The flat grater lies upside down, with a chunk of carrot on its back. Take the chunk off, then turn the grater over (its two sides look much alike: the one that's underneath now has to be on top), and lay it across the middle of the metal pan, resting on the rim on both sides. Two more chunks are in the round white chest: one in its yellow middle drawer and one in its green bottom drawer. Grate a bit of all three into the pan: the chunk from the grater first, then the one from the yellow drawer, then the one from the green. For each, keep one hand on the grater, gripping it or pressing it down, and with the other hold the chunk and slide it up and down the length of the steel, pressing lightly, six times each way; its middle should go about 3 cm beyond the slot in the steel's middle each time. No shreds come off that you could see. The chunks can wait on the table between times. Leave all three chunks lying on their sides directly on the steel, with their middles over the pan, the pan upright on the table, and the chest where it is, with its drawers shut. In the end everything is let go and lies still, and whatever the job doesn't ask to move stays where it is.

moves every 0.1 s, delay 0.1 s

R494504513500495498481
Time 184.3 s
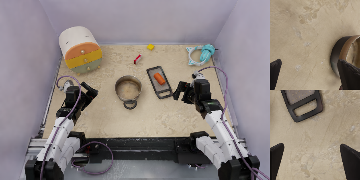C562 R564710358484569571595530492090 L435718359501563578568443546091

R487508525499490495481
R479512543500484492486
R472511558502479490500
R466499570508475490500
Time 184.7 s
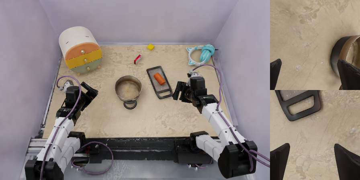C562 R562718362483577562597524496071 L435718359501563578568443546091

R464491576512473491500
R464489578513472492500
R464494576511472491500
R464499572509472491500
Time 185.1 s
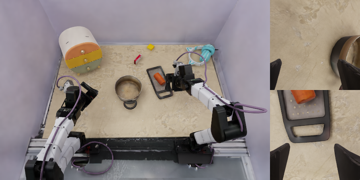C562 R553724381477580556597515519071 L435718359501563578568443546091

R464500568508472490500
R469497556507476492500
R474495544506480493500
R483493524504486496500
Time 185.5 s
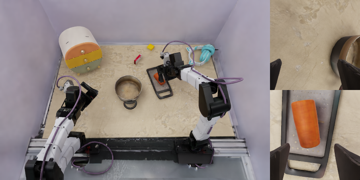C562 R545728400472581552591505541071 L435718359501563578568443546091

R488492511503491498500
R492492504502494499500
R492491503502496500500
R492490504502496501500
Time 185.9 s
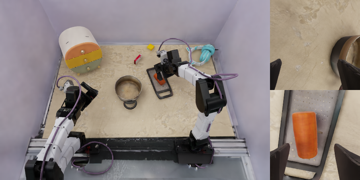C562 R543729403471581551588502548071 L435718359501563578568443546091

R491490505503497501500
R492490505503497501500
R494493504
R497496502
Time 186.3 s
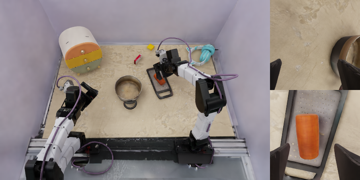C562 R542727404469580551587502550071 L435718359501563578568443546091

R500498502
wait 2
R499508500
R498516500500499500500
R498517500
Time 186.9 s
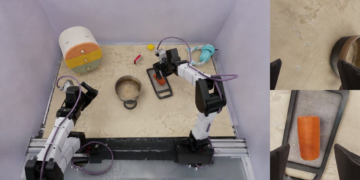C562 R541726405468580551586501551071 L435718359501563578568443546091

R497524498
R498527496
R498528495498498500500
R498525495
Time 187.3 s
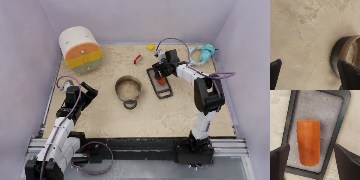C562 R540730406468579552586501552071 L435718359501563578568443546091

R498522496
R499520496
R499520495
R499521494499499499500
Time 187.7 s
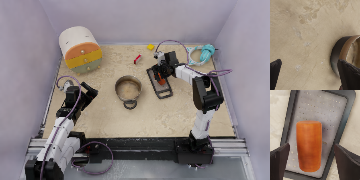C562 R539733406467579551585502552071 L435718359501563578568443546091

R499521494
R500517495
R501514495
R502512495
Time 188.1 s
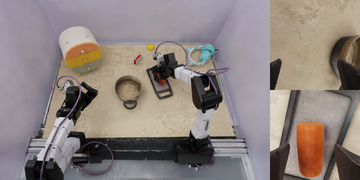C562 R539736406466579551585502553071 L435718359501563578568443546091

R502512494
R502512494
R502511494
R501507496
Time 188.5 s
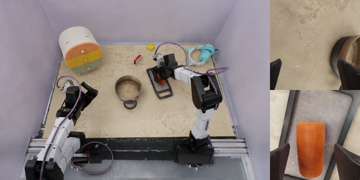C562 R539738405467579551585502553071 L435718359501563578568443546091

R500503499
hold
hold
hold
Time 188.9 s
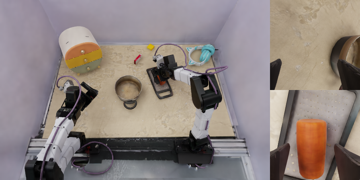C562 R539739404467580550585502553071 L435718359501563578568443546091

hold
hold
R501500500500500500460
R501500500500500500460
R501500500500500500460
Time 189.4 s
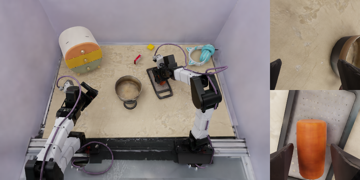C562 R539739404467580550584502553051 L435718359501563578568443546091

R501500500500500500460
R501500500500500500460
R501500500500500500460
R501484500
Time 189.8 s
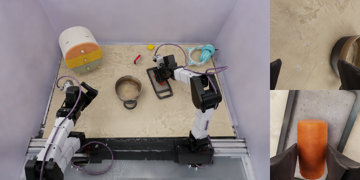C562 R539739404467580550584502554043 L435718359501563578568443546091

R500469500
R495456486500495500490
R489442473501489500490
R482441464503485502490
R477448459504482503490
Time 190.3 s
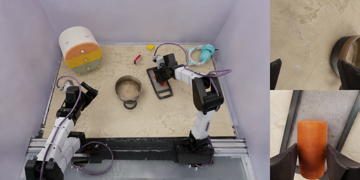C562 R539733400466582546582502557043 L435718359501563578568443546091

R478467454502481503490
R481485449498481501490
R482491448498480500490
R481488451499480501490
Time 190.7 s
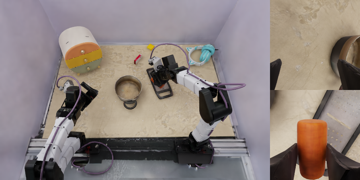C562 R532725387458581542571501570043 L435718359501563578568443546091

R480485452501480502490
R479484453501480503490
R480487453501481503490
R480489452500481503490
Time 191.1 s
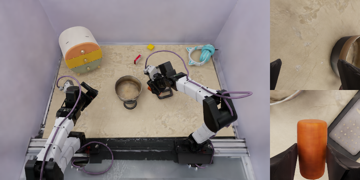C562 R527724373451581533557501583043 L435718359501563578568443546091

R480490452500481503490
R481490452500481503490
R481491452500481503490
R481492452499481503490
